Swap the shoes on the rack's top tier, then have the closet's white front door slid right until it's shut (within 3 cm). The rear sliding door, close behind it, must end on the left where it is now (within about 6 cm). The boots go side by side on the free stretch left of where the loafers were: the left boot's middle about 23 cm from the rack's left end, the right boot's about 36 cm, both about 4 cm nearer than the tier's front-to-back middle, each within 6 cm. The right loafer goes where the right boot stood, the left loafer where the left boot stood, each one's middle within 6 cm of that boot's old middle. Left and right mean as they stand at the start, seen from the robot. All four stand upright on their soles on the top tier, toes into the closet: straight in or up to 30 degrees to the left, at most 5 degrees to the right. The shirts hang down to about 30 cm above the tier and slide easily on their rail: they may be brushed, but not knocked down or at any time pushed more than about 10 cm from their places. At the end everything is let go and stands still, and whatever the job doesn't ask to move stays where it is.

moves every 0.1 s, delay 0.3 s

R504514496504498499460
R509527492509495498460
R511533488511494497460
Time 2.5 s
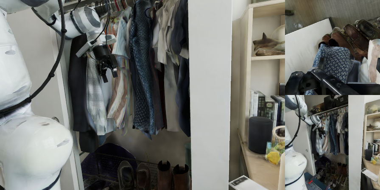C510 R462517455524596488433526569089e428453345

R513538480512493496467
R513539476514492496477
R513541474515492496487
R508531476512494497500
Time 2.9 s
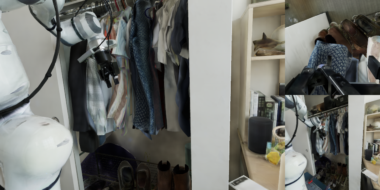C510 R464523456526596493431523569066e427453343

R508531476512493497500
R509532479512492498500
R511538480513491498500
R509531482511492498500
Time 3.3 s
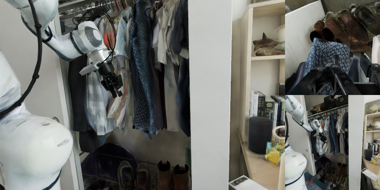C510 R469537452530595508427518566043e421454333

R510532483510492498500
R511532485510491497500
R514536486511490497500
R513528487508492497500
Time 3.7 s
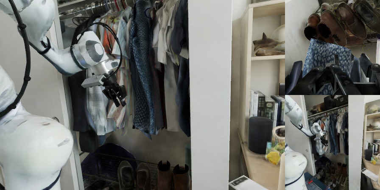C510 R473548449531593520423512563043e419455327

R515530487507491497500
R518531490507491497500
R521537492507489497500
R518532494505491497500
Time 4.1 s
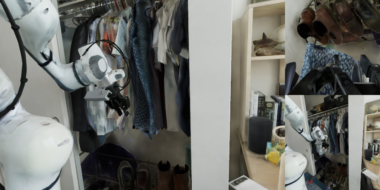C510 R475558447530591530419507558043e419455325

R519535496504491498500
R520537499504490498500
R522541499504489498500
R519535499503491499500
